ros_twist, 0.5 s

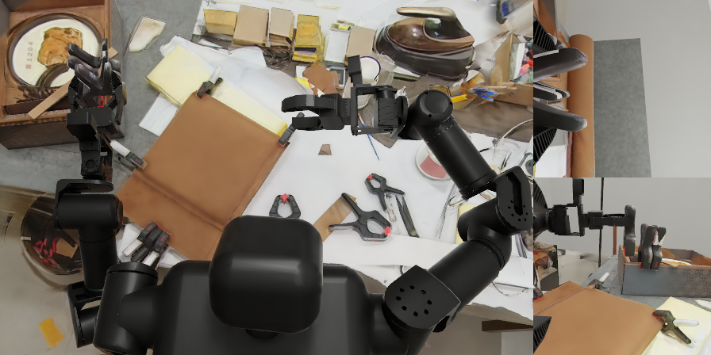R 458 -24 280, 6 95 -30, 11 -31 -95, 94. L 531 404 308, 99 14 8, 14 -99 -6, 67. Camera -37 5 1167, 36 0 -93, 4 -100 1

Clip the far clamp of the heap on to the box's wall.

right_twist: {linear: {x: 0.000, y: 0.000, z: 0.000}, angular: {x: 0.00, y: 0.00, z: 0.00}}
right_gripper: {position: 0.094}
left_twist: {linear: {x: 0.032, y: 0.043, z: -0.021}, angular: {x: -0.12, y: 0.12, z: 0.10}}
left_gripper: {position: 0.056}
